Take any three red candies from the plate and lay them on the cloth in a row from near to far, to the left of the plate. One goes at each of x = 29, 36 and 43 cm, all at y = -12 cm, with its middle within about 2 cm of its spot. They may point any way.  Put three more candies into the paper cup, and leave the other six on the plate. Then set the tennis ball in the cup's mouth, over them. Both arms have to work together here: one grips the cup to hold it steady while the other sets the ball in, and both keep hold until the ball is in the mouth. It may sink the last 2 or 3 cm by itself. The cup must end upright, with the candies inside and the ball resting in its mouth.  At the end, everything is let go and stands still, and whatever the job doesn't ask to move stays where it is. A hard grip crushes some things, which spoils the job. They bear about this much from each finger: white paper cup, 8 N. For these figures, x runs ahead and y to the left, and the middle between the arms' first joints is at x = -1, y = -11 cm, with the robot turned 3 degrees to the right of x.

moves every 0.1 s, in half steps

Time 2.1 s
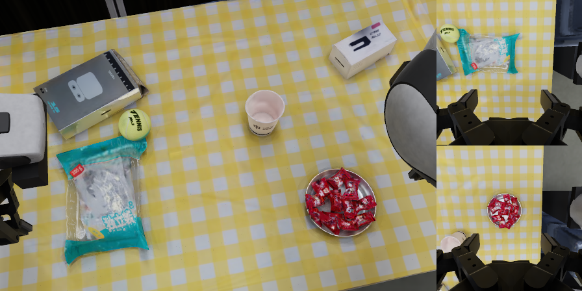C567 R565644312502600497515496401085e581558198 L440643295501600501515501401085e457559177

R500520502500488500471
R502538502500476500471
R503588505500446502475
R507634505500422502485
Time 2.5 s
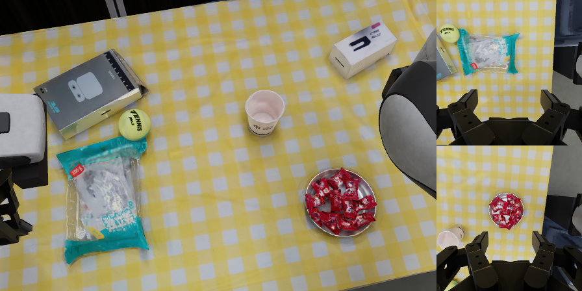C567 R565649314502600499530499405059e582557200 L440643295501600501515501401085e457559177

R511670504500404502495
R512688502498394502500
R510690502498390502500
R509690504496388501500
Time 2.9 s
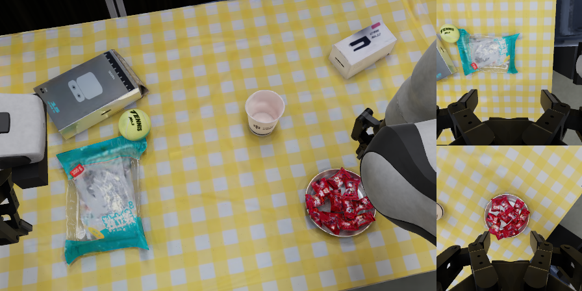C567 R566674315500600502574501433056e584553213 L440643295501600501515501401085e457559177

R509678506496404501500
R513668509496422499500
R516638513496450497500
R517612516494472497500
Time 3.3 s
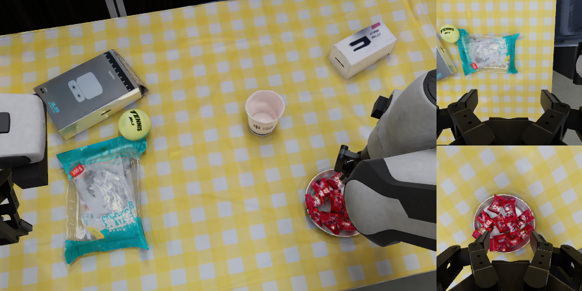C567 R567696316499600502593502464056e581550235 L440643295501600501515501401085e457559177

R512574512494486497500
R510542512496492497500
R506520511
R504510509
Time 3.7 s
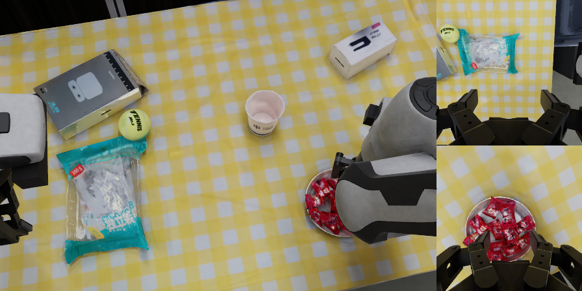C567 R567702317500600500594500467056e578551245 L440643295501600501515501401085e457559177

R505506505
R506508503
R504508501
R502508500
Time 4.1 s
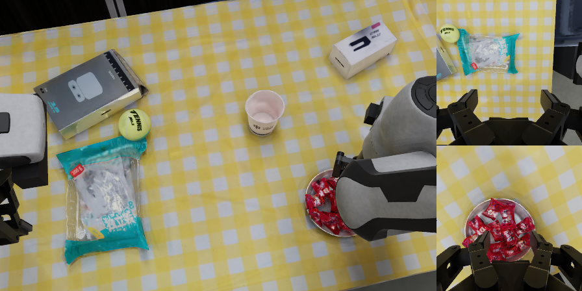C567 R568702317500600500595500468056e577551246 L440643295501600501515501401085e457559177

R500506500
hold
hold
hold
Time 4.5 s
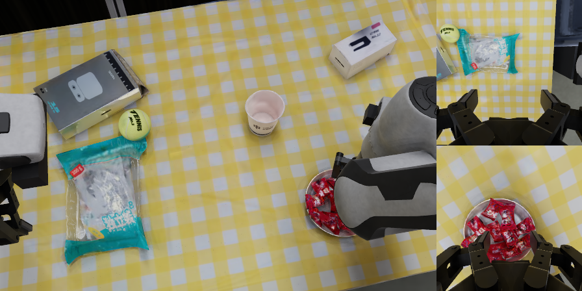C567 R568703317500600500595500468056e577551247 L440643295501600501515501401085e457559177

hold
hold
R500510508472494509480
R501524515444486518480
R501532525429482519484
